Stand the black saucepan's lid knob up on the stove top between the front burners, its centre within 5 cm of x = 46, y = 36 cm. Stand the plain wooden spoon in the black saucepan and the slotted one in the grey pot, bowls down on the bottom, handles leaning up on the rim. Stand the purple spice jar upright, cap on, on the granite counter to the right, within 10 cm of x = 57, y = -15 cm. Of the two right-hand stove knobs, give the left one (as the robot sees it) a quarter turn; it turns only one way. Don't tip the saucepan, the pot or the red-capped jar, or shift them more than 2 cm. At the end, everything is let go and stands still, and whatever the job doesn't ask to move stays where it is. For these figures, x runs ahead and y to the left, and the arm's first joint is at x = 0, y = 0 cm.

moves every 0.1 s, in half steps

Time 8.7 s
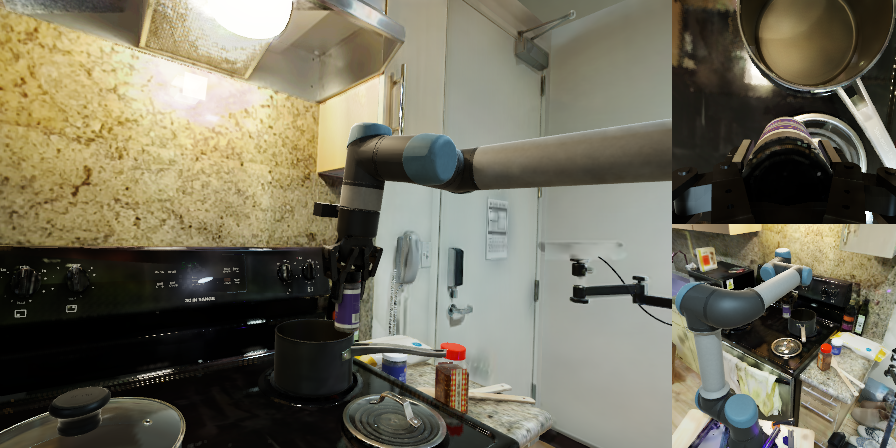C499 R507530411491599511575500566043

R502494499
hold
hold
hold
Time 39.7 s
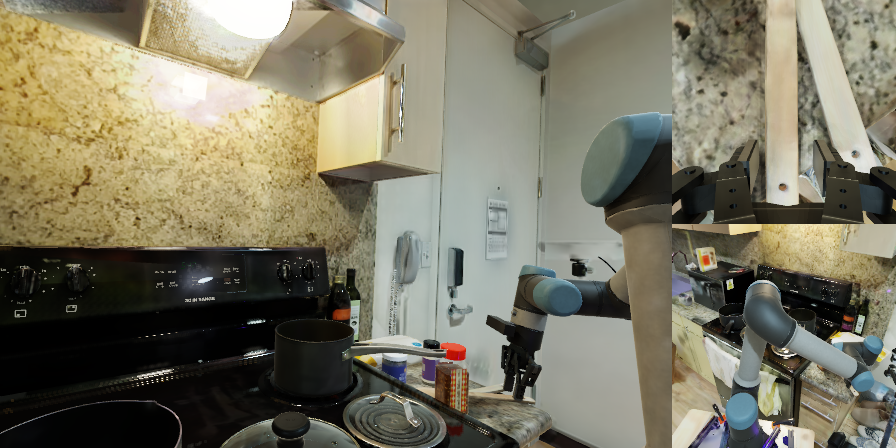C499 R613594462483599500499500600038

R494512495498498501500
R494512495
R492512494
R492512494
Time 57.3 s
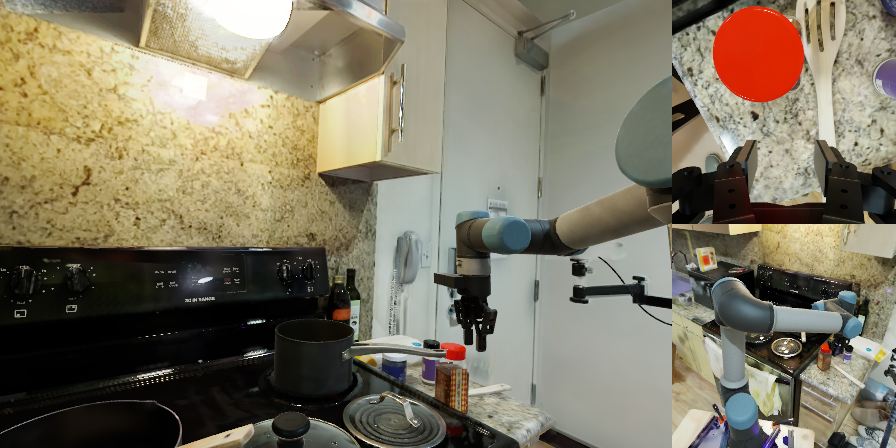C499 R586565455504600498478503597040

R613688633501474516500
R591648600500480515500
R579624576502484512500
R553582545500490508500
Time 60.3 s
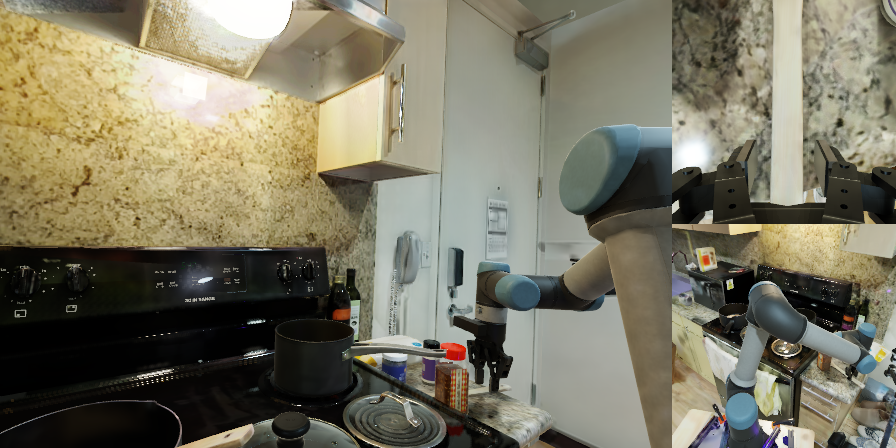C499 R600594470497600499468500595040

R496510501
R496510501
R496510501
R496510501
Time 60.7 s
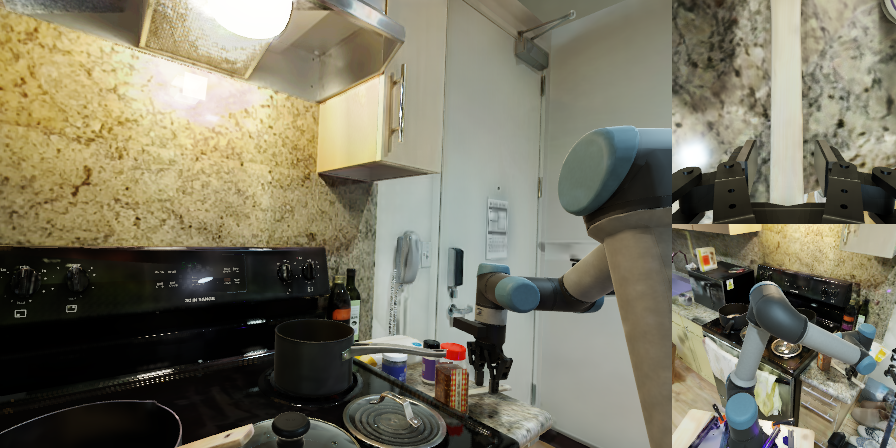C499 R600595470497600499469500595040

R498510499
R498510499
R498508499
R498506499
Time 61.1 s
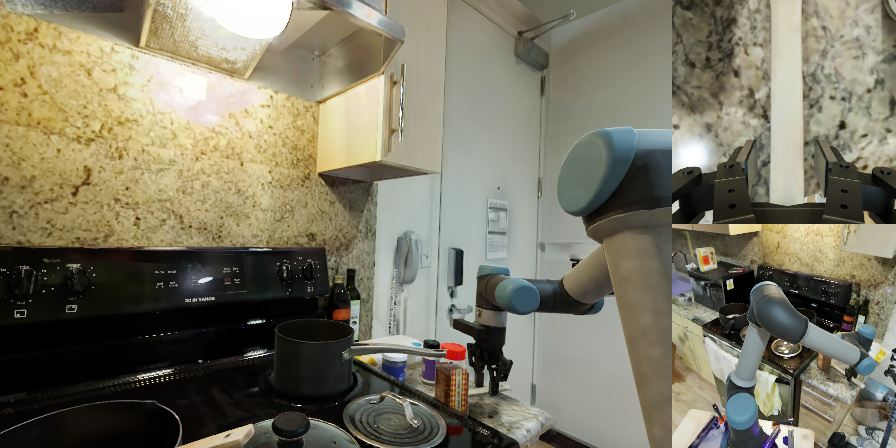C499 R600596470497600499469500595040

R498504499
R496502501
R496502501
hold
hold
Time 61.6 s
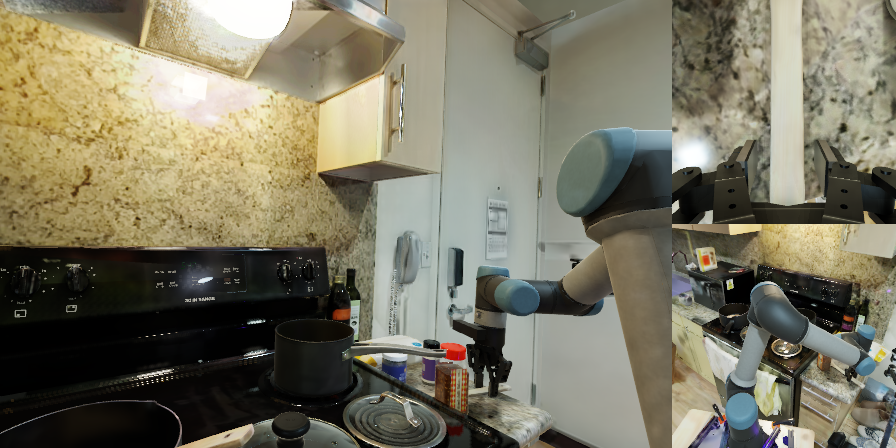C499 R600596470497600499469500595040

hold
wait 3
R502498501500502500460
R502498499500502500460
R502500499500502500460
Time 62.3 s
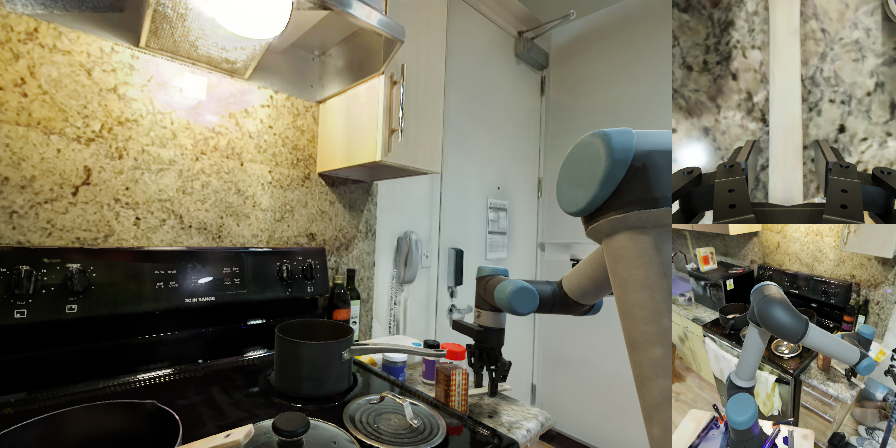C499 R599596470497600499469500595034

hold
R502500499500500500472
R501496496500500500478
R501496496500500500478
R501496496500500500478
R501496496
R501496498
R501496498
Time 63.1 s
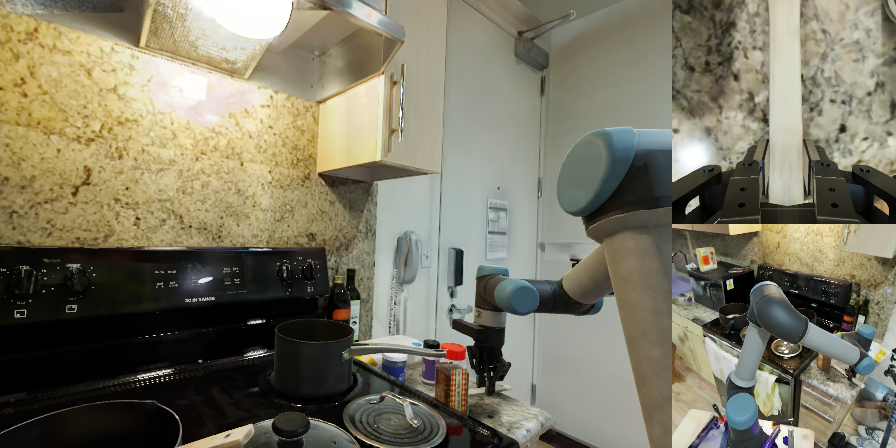C499 R599596470497600499469500595022

hold
hold
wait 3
R499492498498502501490
R496464493498510499490
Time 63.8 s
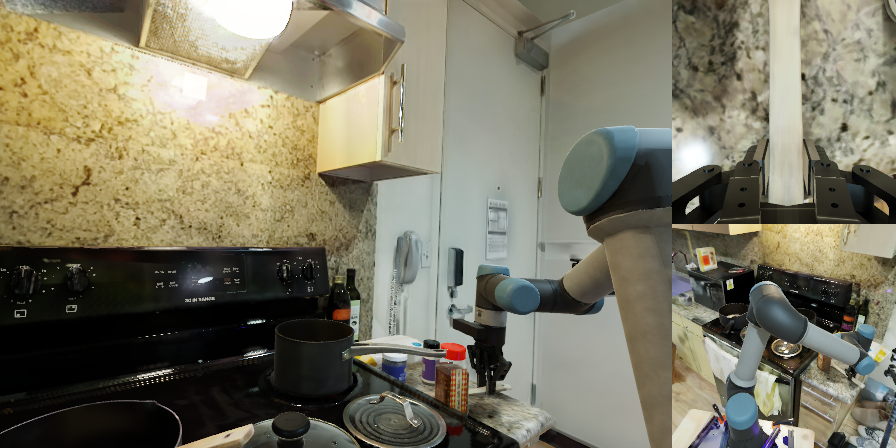C499 R600595470497600499470500595022

R491422484494522495490
R485370471493536492490
R477320453492550488490
R474278428493562485490
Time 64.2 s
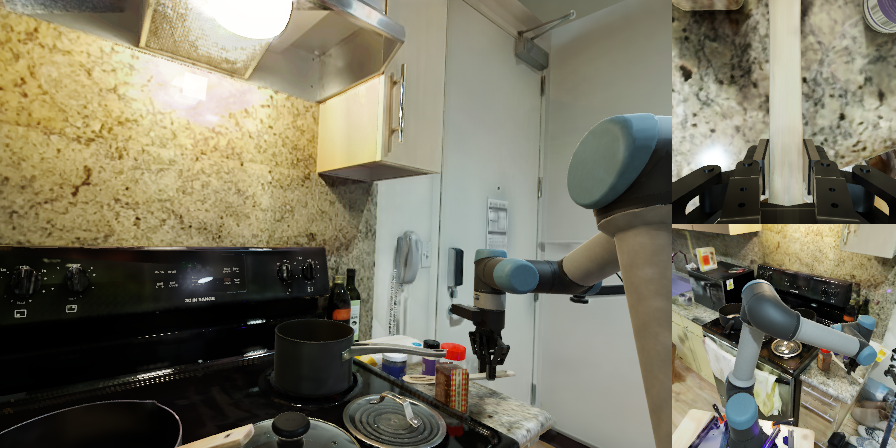C499 R598582466499600496483504598022

R472248400493570483490
R478298415495556485490
R479290396495558485490
R482288378497558482490
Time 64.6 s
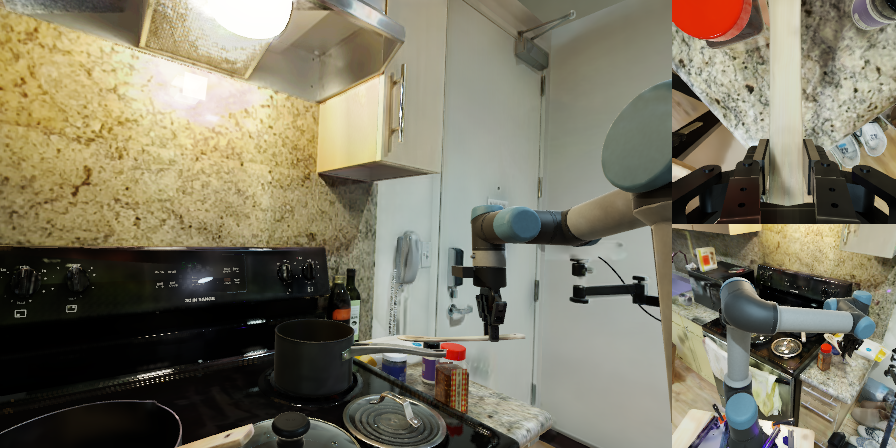C499 R596556455505600492509507599022

R484282358499562482490
R488328385500548485490
R491340381500544485490
R495366393500538487490
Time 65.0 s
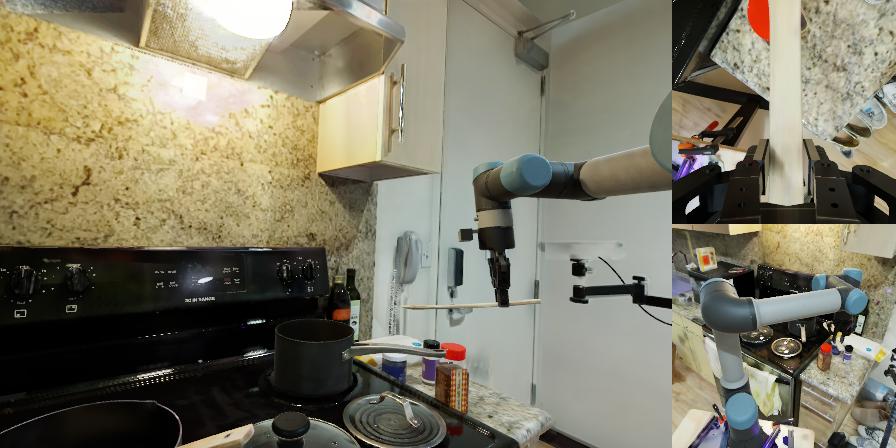C499 R594533440509599490531507595022

R498392411501530489490
R497424436500522494490
R499454461501512496490
R498474480501506498490
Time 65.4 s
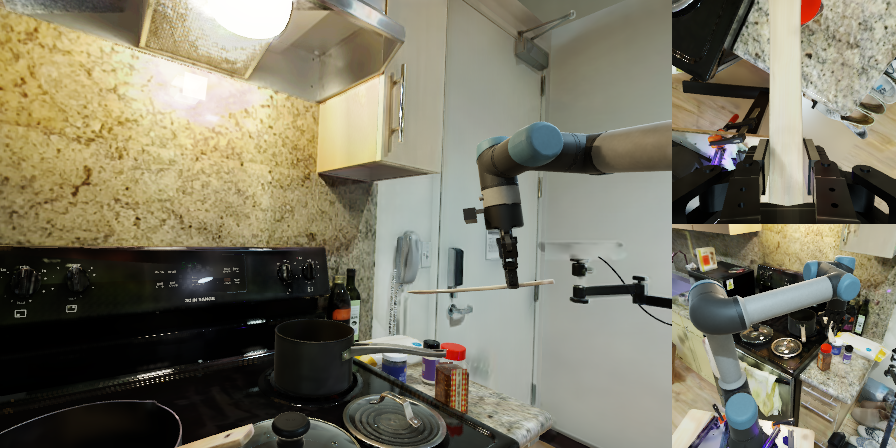C499 R594523432512599489541506591022

R498486492
R497492497
R498496501
hold
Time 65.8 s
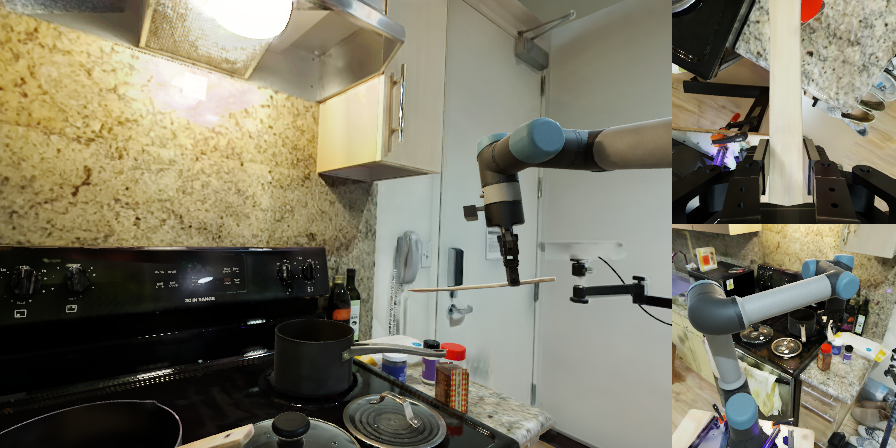C499 R594522431512599489542505591022

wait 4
R494500502
R480500502500504500490
R455502503498510501490
R426504506498514501490
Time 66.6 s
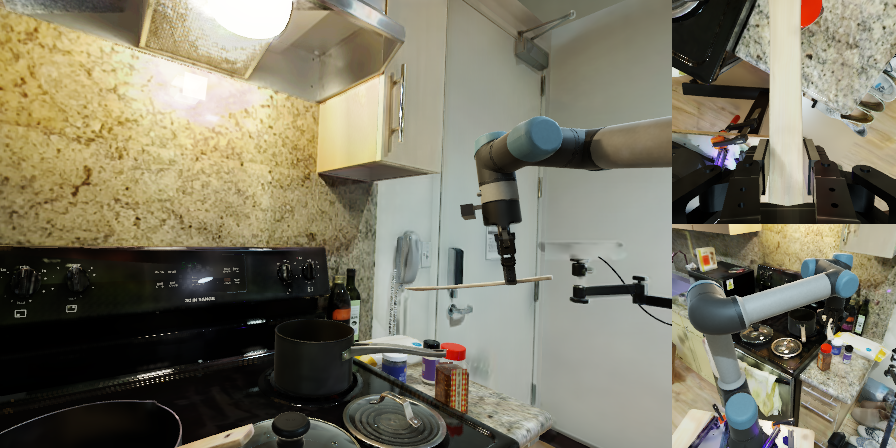C499 R592521431512599490543504590022

R394506503498520499490
R364508499496526499490
R339510492495530497490
R315512483494534495490
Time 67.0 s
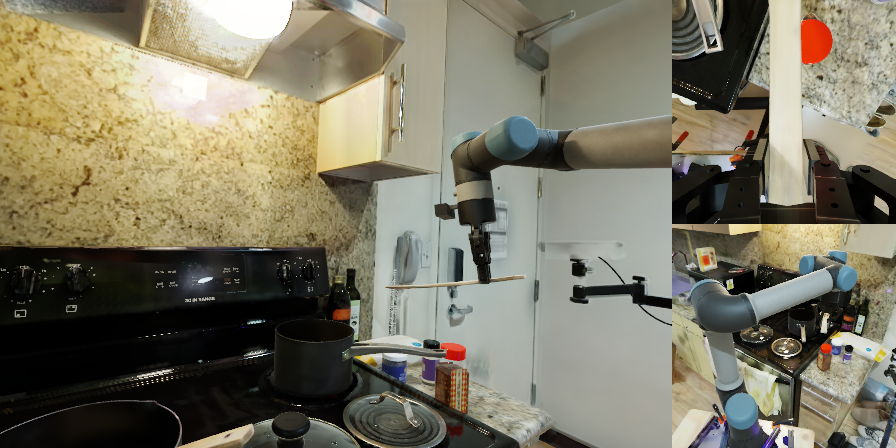C499 R577522431511599488552505586022

R299516471494536493490
R289520457493538492490
R282524443493538490490
R284526429493538490490
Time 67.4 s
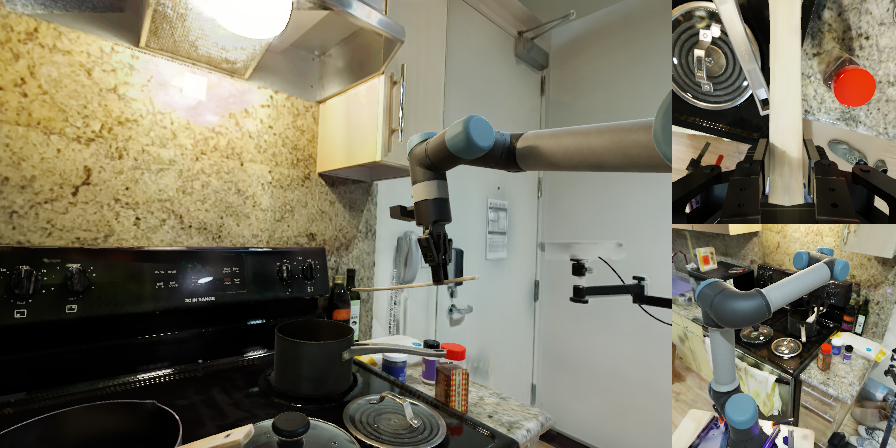C499 R552523427512598484564505576022

R292528419494538487490
R304530413494536487490
R325530411496532487490
R349528414496528487490
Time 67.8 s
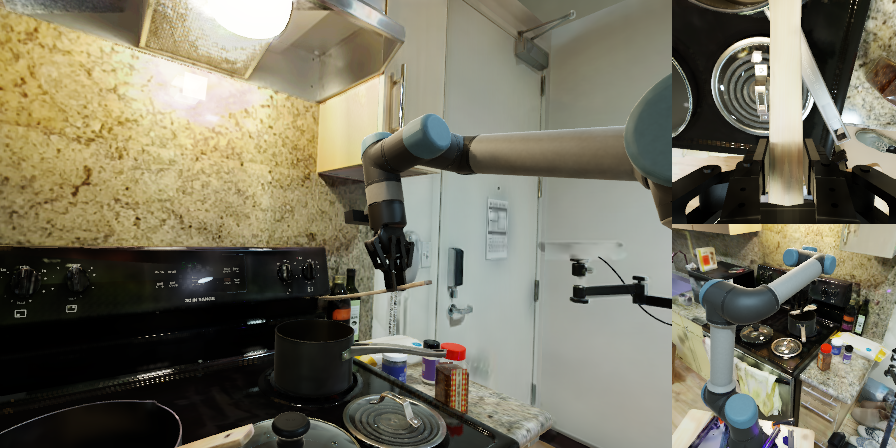C499 R528526417514597480575503566022

R377524424497522489490
R411520441498516492490
R442516461498510494490
R468512478497506497490
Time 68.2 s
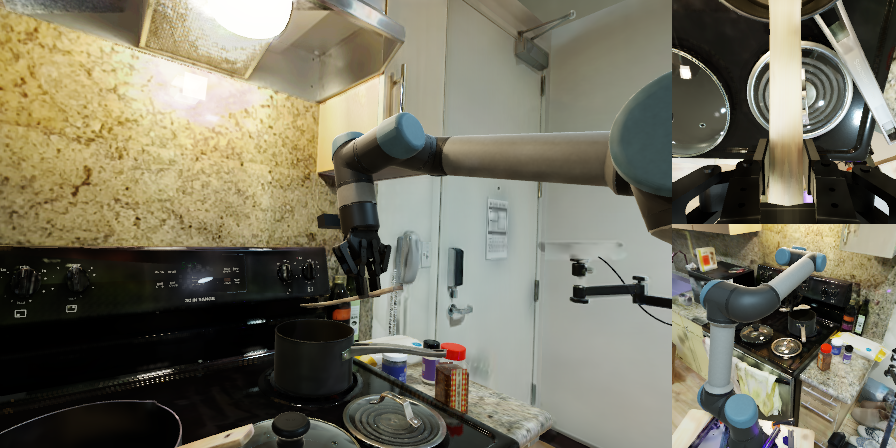C499 R516528410516596479580500560022

R484510488
R492508494
R495506497
R498506499
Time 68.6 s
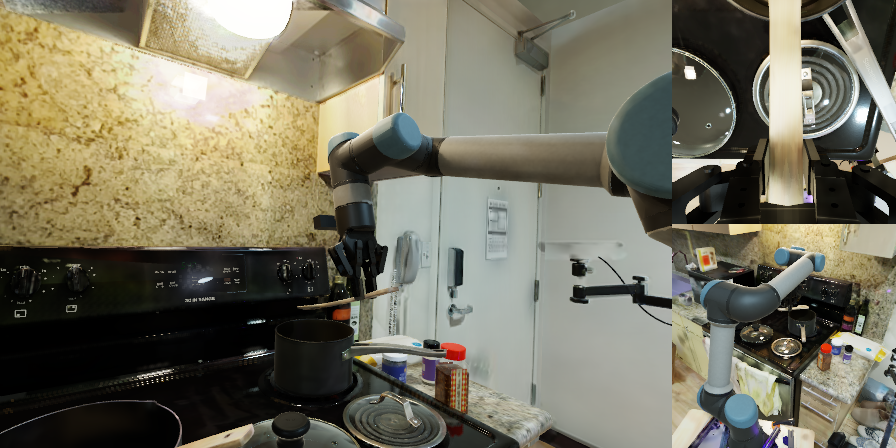C499 R515528409516596478581500559022

R498506501
R500504500
hold
hold
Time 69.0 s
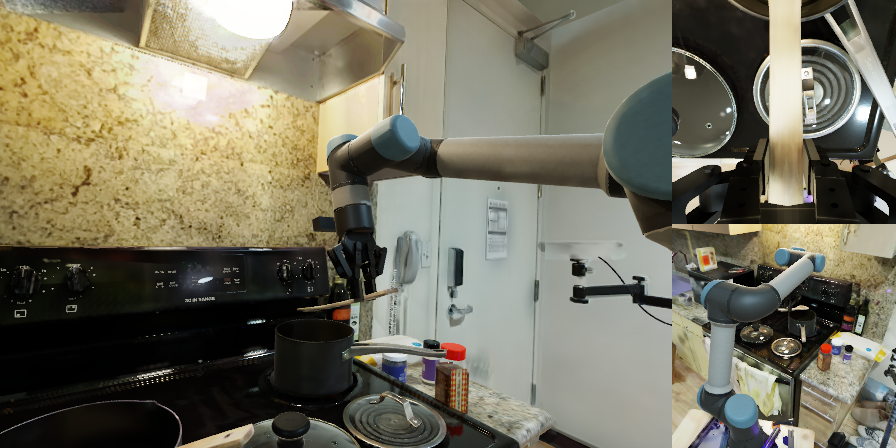C499 R515529409516596477581500559022

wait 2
R496504507497500497490
R484520524489500491490
R469544543478500482490
R457572559467500474490
R454592568459500468490
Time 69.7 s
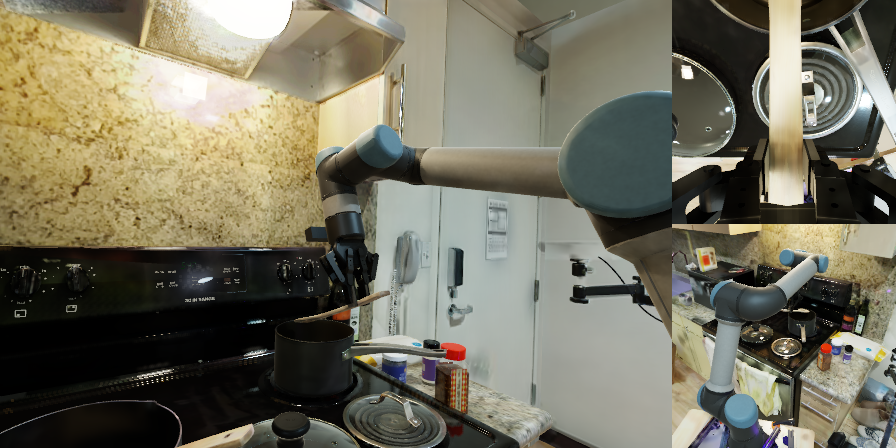C499 R512533413522593470581500559022

R455600566457500469490
R466588552463500474490
R477564536473500481490
R488540522484500488490
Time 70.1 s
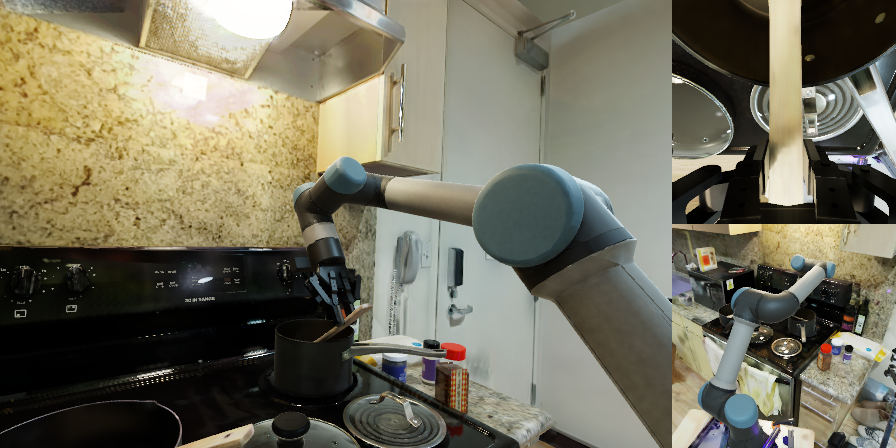C499 R507544419533584456581500559022

R495522512492500494490
R498510507
R501504504
hold
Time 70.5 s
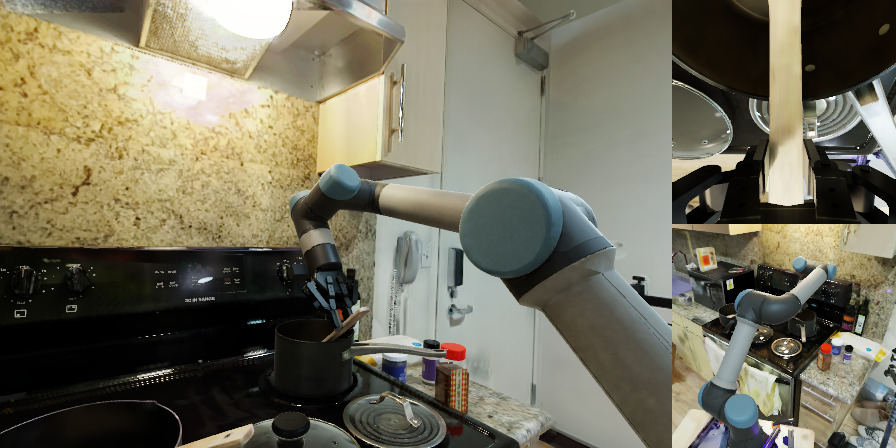C499 R506546420534582454581500559022

hold
hold
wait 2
R500498500500500500514
R500498500500500500514
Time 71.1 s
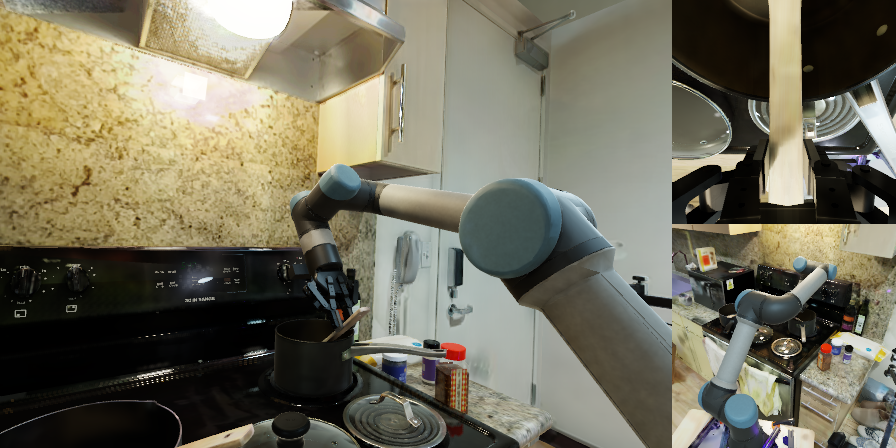C499 R507546420534582454581500559022

R500486500500500500514
R500474500500500500514
R500464500500500500512
R500456500
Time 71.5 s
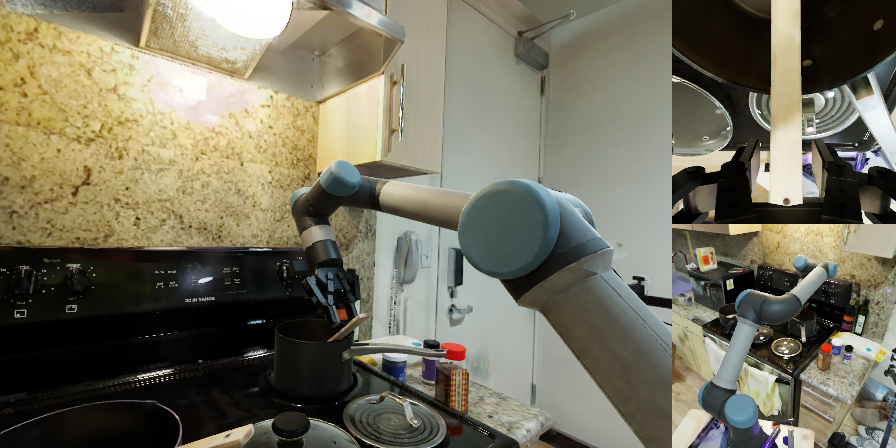C499 R507543420534582454581500559036

R500454500
R500452500
R500458500
R499470498
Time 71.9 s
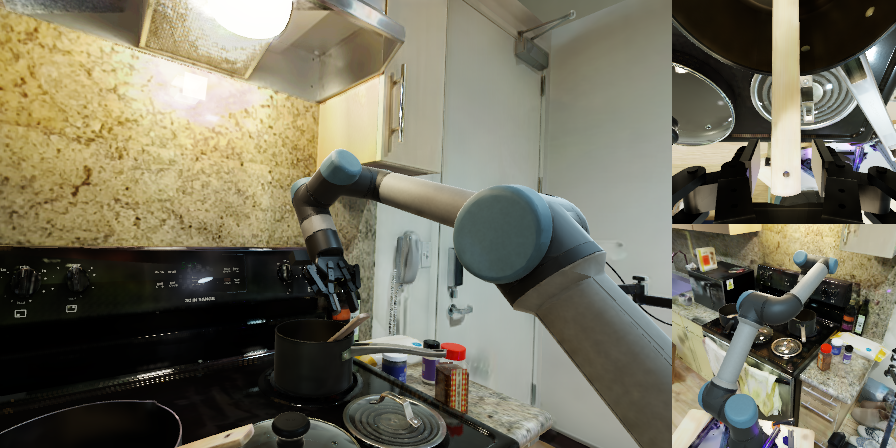C499 R507537421534582454581500559036

R499482498
R498490501
R498496501
hold
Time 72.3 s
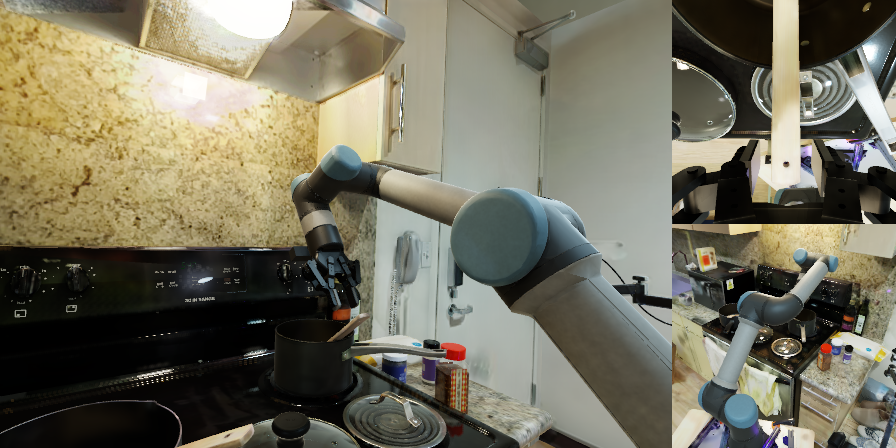C499 R507536421534582454581500559036

hold
hold
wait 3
R497502503502500501500
R489506518509500508500
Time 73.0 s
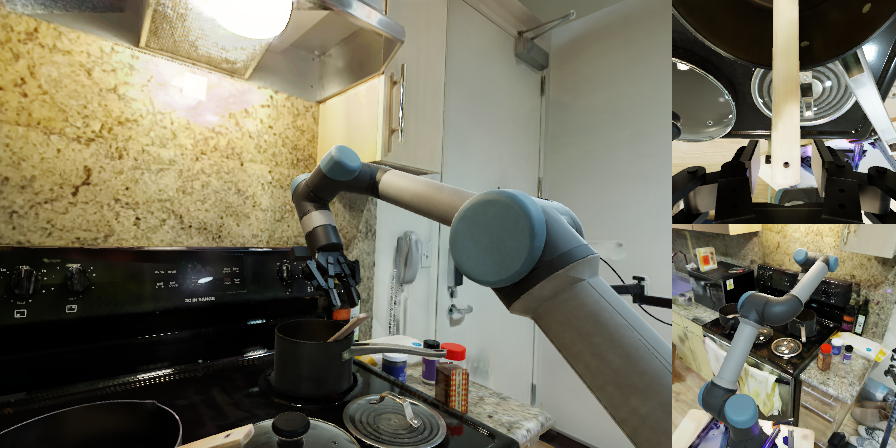C499 R506536421534582454581500559036

R474512539519500513500
R459514565530498522500
R445510588543498531500
R434504608551498537500
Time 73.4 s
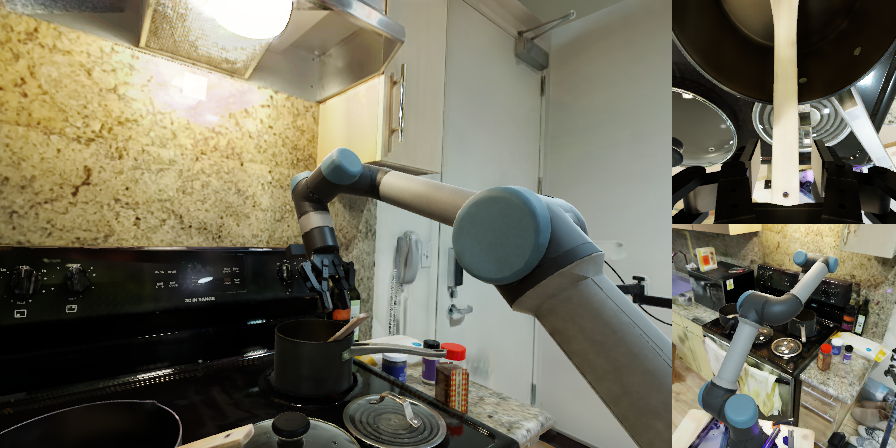C499 R502538428527589463580500560036

R430492621558498541500
R427480626561498542500
R431470623561498542500
R438460613556498540500
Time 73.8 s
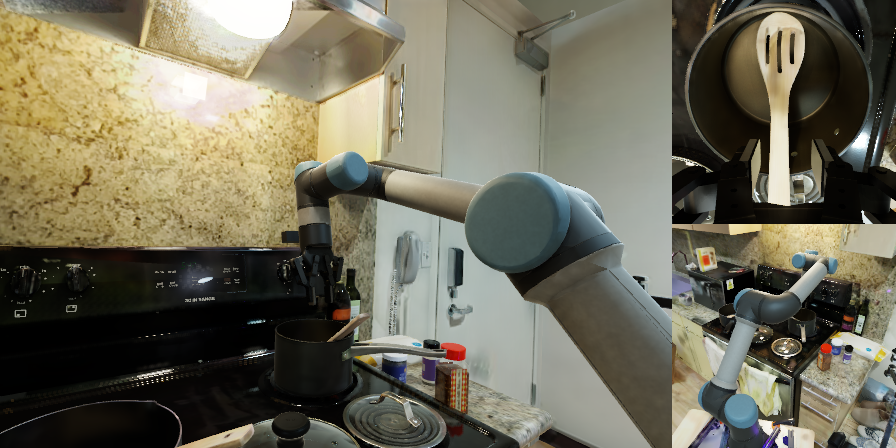C499 R493538442512598486580499560036

R449458595548498534500
R463462570537500524500
R478470546524500516500
R489478526516500510500
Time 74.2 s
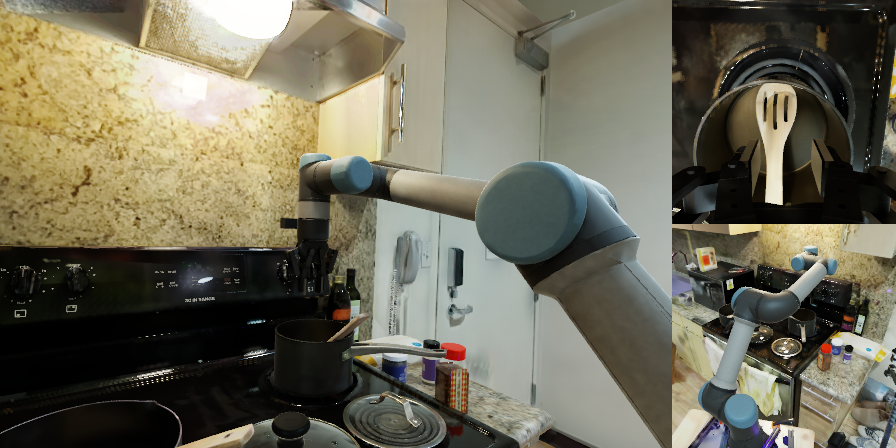C499 R487535452500600502580499560036

R496484514508500506500
R500488506
R503488503
R504490501
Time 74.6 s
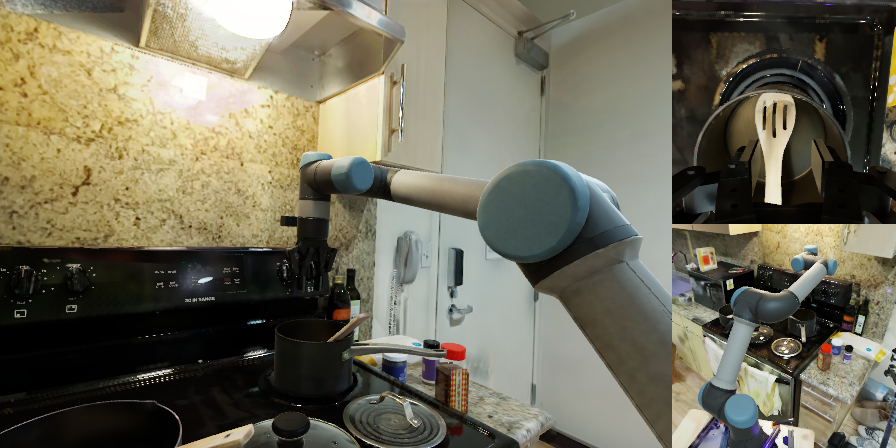C499 R487534453499600504580498560036

R504490501
R504494499
R502496499
hold
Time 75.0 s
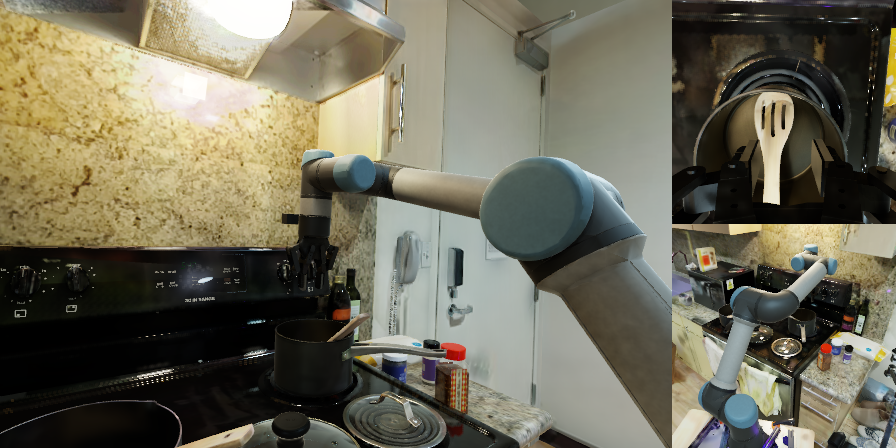C499 R487533453498600505580498560036

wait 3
R497502503
R492504509505500503500
R485504521510500505500
R477508534516500512500
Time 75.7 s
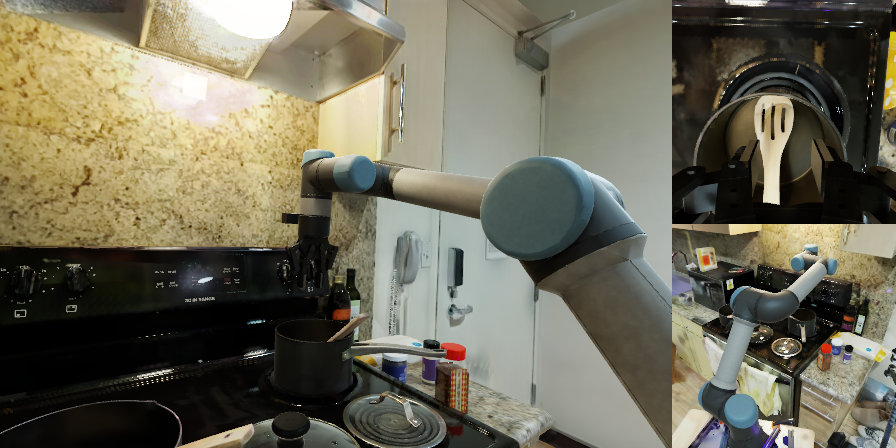C499 R486533454497600507580498560036

R470506545524500516500
R464504555530498522500
R460500562535498525500
R460496567540498530500
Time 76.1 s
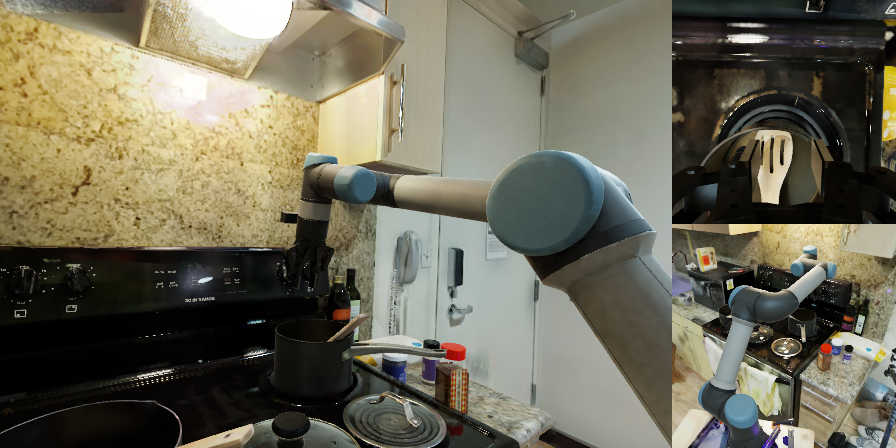C499 R482533460489598518580498561036

R462490568543498531500
R466484567547498532500
R470478561548498534500
R475472556550498533500
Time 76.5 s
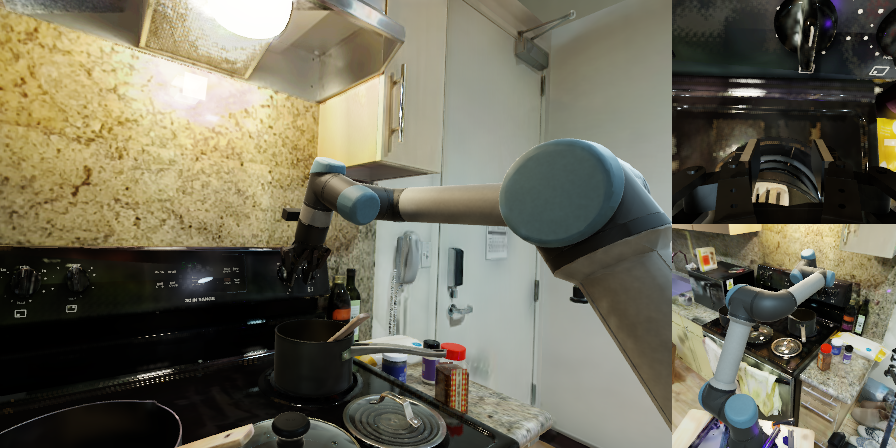C499 R478532468476590535579498561036

R481468548548500534500
R488464537547500532500
R494462529542500529500
R499464519539500526500
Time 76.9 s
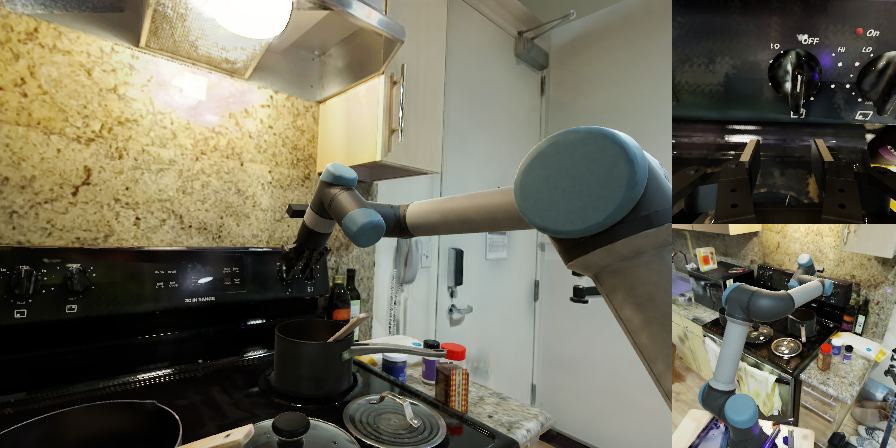C499 R476528473464578551579496561036

R502466514534500523500
R504472507529500519500
R506478505521500513500
R505486503513500509500
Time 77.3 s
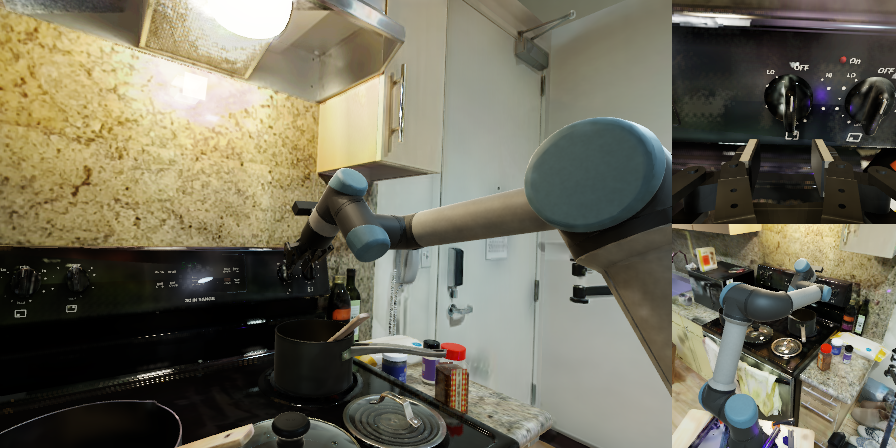C499 R476525474458568560580496560036

R502492501507500504500
R502496501
hold
hold
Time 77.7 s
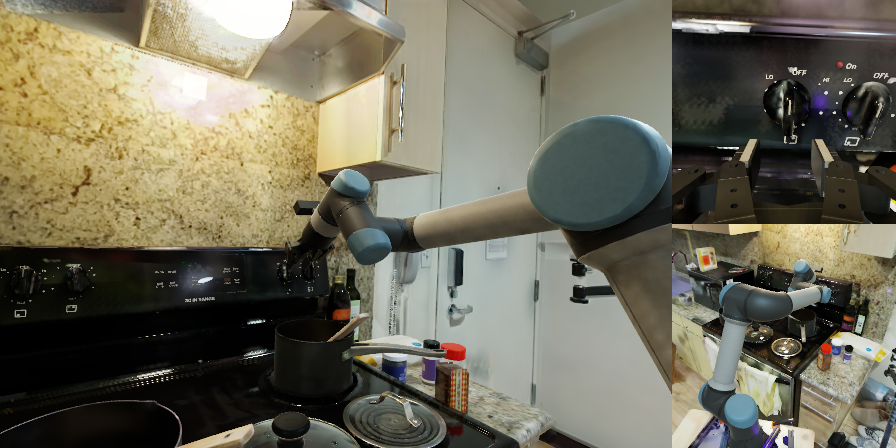C499 R476524474457566562580495560036

hold
hold
R487508519
R464526555
R451536573
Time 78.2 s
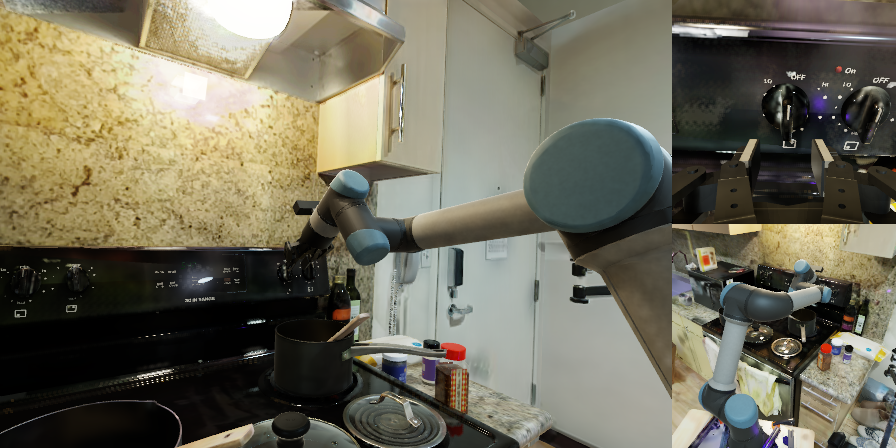C499 R475524477457565562580495560036

R457536565
R468530547
R479522527
R488516514
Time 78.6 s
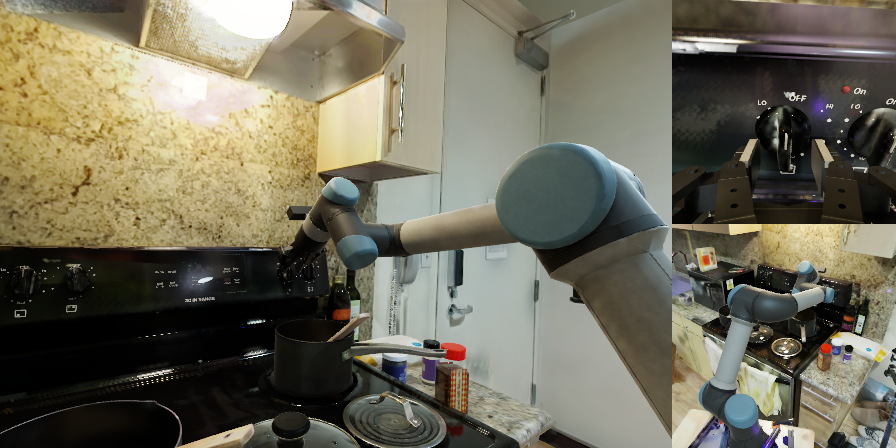C499 R471527483457565563580495560036

R492512509
R495510504
R498506501
hold
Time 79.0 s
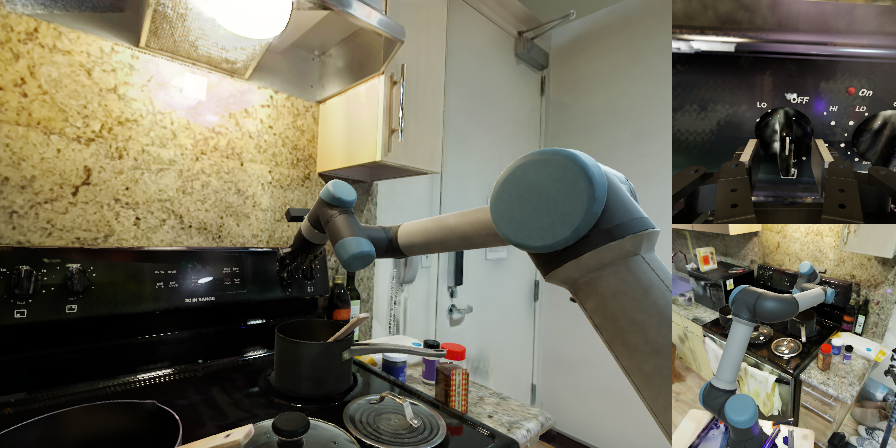C499 R470528484457566562580495560036

hold
hold
hold
R501498498499500502479
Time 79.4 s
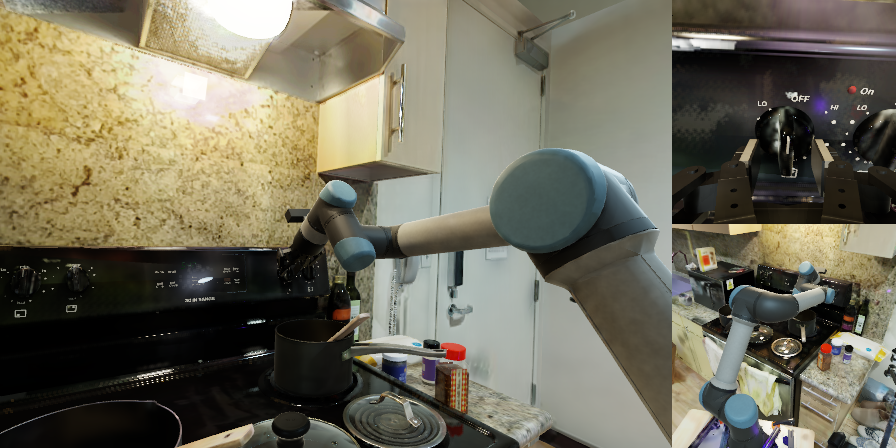C499 R470529484457566562580495560036

R501498498499500502479
R502496499490504516479
R502494499481506527490
R500492500474510539491
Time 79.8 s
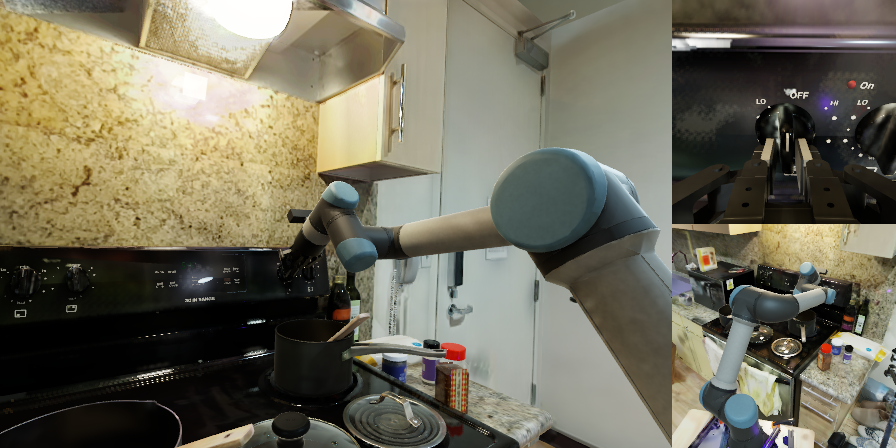C499 R470529484455566560581502559015

R500492500468512545500
R500492500463512551500
R500492500462512553500
R500492500460512554500
